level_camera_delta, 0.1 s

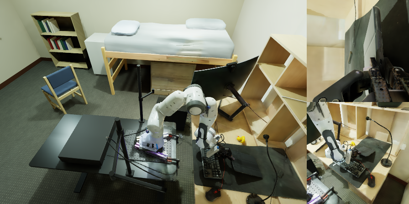R 620 1144 576, 76 30 -58, -33 94 6, 14. Camera 1233, 0 68 74, 100 0 0

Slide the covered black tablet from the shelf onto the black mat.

R526498512499494497486
